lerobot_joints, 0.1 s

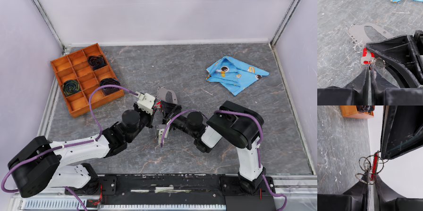R joints 46 115 29 84 -10 -75, 314 24 103, 55 84 -4, 25 -12 96, 8. L joints -51 72 25 31 -19 -4, 274 54 142, 83 -50 -25, -52 -85 -2, 2. Camera -164 2 955, 49 4 -87, 1 -100 -4
{"right_j1.pos": 46.3, "right_j2.pos": 115.1, "right_j3.pos": 28.9, "right_j4.pos": 83.7, "right_j5.pos": -10.0, "right_j6.pos": -74.6, "right_grip.pos": 9, "left_j1.pos": -51.0, "left_j2.pos": 71.5, "left_j3.pos": 25.4, "left_j4.pos": 31.4, "left_j5.pos": -19.3, "left_j6.pos": -3.6, "left_grip.pos": 2}

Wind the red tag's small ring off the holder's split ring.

{"right_j1.pos": 46.4, "right_j2.pos": 115.2, "right_j3.pos": 29.0, "right_j4.pos": 83.6, "right_j5.pos": -10.2, "right_j6.pos": -74.6, "right_grip.pos": 0, "left_j1.pos": -49.0, "left_j2.pos": 71.5, "left_j3.pos": 36.7, "left_j4.pos": 6.5, "left_j5.pos": -15.3, "left_j6.pos": -7.2, "left_grip.pos": 0}
